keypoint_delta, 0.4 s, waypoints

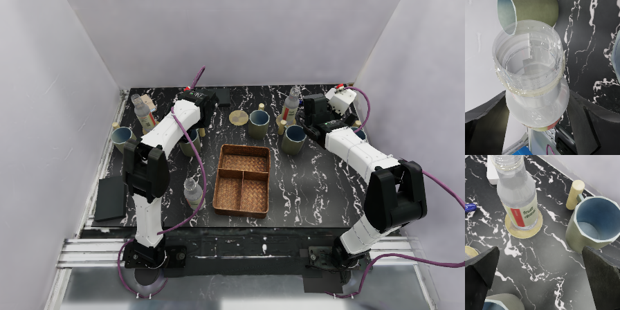R 355 672 540, 68 35 65, 69 -1 -72, 90. L -244 678 483, -76 57 31, 61 79 4, 59. Camera 853, -1 86 50, 100 1 0

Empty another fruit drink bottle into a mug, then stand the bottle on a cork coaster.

R500500500497500503503500496 L489485529497461543539538528
